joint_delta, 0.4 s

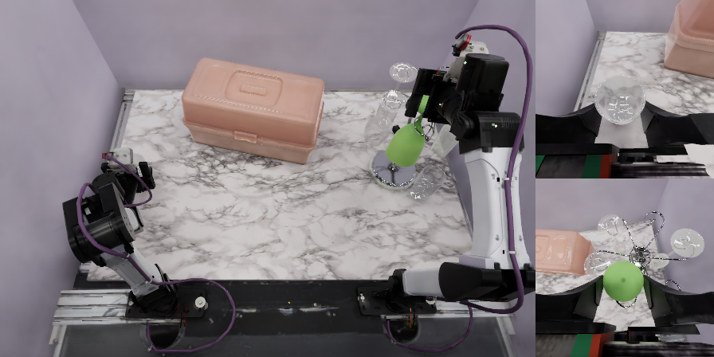R joints -3 77 100 -52 5 5, 360 -327 377, 86 -12 -50, -15 -99 -3, 75. L joints 27 98 23 62 24 5, 379 426 74, 98 4 -22, 4 -100 1, 68. Camera -164 56 955, 50 -2 -87, -2 -100 2

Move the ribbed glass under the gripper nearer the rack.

R528434436539508494459 L499500500501498499459
